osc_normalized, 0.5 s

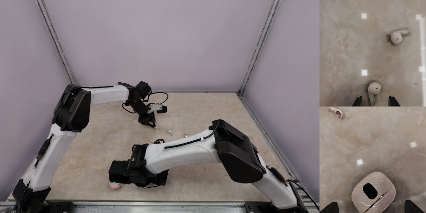R 153 20 37, 57 -13 -81, -27 -96 -4, 75. L 409 31 41, 2 -49 -87, -100 -3 0, 29. Camera -179 -11 642, 77 1 -64, 1 -100 -1

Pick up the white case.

[0.035, -0.009, -0.056, 0.000, 0.000, 0.000, -0.69, 0.000, 0.000, 0.000, 0.000, 0.000, 0.000, 0.35]
